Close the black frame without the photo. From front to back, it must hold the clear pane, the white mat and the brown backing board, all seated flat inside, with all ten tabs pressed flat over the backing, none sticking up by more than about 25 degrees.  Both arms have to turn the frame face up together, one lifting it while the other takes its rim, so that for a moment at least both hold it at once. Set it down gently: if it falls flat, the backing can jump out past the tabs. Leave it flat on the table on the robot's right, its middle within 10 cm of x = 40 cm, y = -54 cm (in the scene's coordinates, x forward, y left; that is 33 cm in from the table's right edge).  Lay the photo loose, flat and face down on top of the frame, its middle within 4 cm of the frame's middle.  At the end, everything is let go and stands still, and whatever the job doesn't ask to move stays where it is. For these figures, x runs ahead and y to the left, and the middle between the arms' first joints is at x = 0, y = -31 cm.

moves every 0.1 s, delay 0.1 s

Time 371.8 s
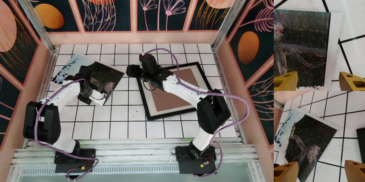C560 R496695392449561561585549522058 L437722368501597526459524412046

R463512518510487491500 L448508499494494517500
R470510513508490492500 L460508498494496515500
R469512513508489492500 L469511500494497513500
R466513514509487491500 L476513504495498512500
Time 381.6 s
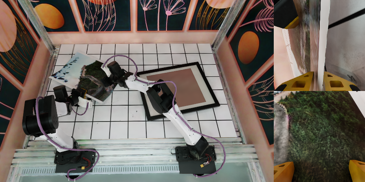C560 R453737412442564550565499576067 L426731381538554575478584451006

R512540482490498490500 L500493502503501500495
R511540481490498490500 L499498500
R512540482490499490500 L498499499
R512540482490499490500 L498499499
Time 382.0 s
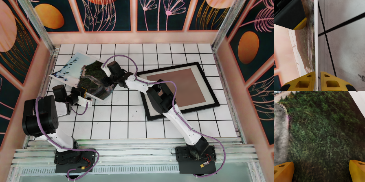C560 R453737412442564550565499576067 L426729382539551576476586455002

R512540482490499490500 L498500499499499500504
R512540482490499490500
R512540482490499490500
R512540482490499490500
R513540483490499490500
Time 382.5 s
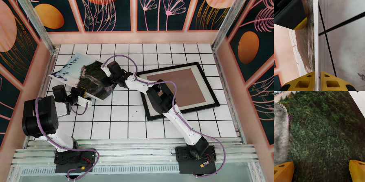C560 R452737411442564550565499576067 L426729382539552576476586454002

R513540483490499490500
R513540483490499490500
R513540483490499490500
R513540483490499490500
R513525484492499492500
R512510486494499493500
R512501487495500495500
R516487486496500496500
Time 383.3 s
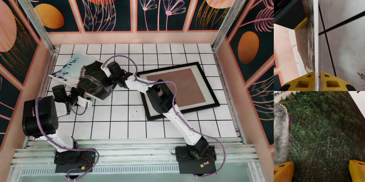C560 R452737411441564550565499576067 L426729382539552576477586454002

R519473485497501497500
R518468487498501498500
R522459486
R527450485501503501500
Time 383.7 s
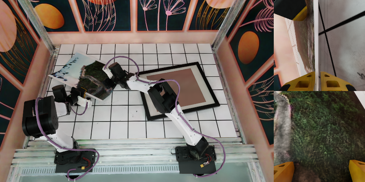C560 R457737407444568548564499577067 L426729382539552576477586454002

R529444485502504503500
R530437488504505505500
R530431492506505507500
R519432500508505508500
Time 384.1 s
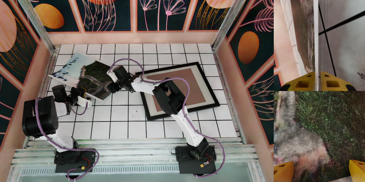C560 R468737396449574543564500577067 L426729382539552576477586454002

R518427501509505510500
R512433507509506510500
R522435501508507509500 L501485500501499498500
R527431501509508509500 L502470499503499497500
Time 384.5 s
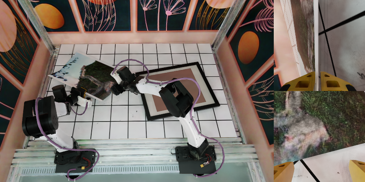C560 R472731392448574543565501576067 L425729382538552576477586454002

R535429497509508509500 L504456499505500495500
R525431506510508510500 L503465501505501496500
R515437512511507510500 L504479501502502497500
R519443508510508509500 L507477500502503496500
